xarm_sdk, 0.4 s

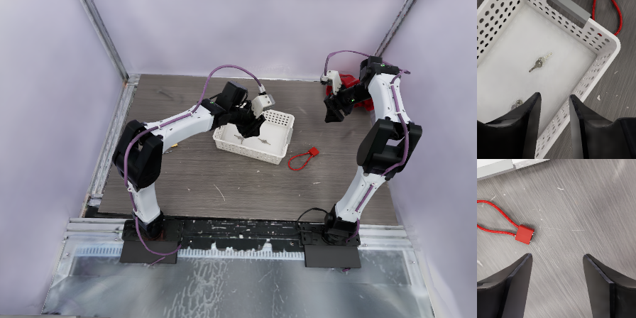R 405 -316 178, 27 50 -82, 87 -50 -1, 55. L 337 -44 164, 26 -75 -61, -94 -34 1, 30. Camera -192 26 909, 48 -1 -88, 2 -100 2
right.set_servo_cartesian([405.0, -316.1, 177.8, -179.1, -34.4, 59.6])
right.set_gripper_position(527)
left.set_servo_cartesian([337.1, -44.5, 163.5, 178.8, -52.1, -69.3])
left.set_gripper_position(285)

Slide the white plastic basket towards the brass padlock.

right.set_servo_cartesian([405.0, -316.1, 177.8, -179.0, -34.4, 59.6])
right.set_gripper_position(534)
left.set_servo_cartesian([328.5, -35.8, 174.0, 178.5, -51.7, -69.1])
left.set_gripper_position(290)
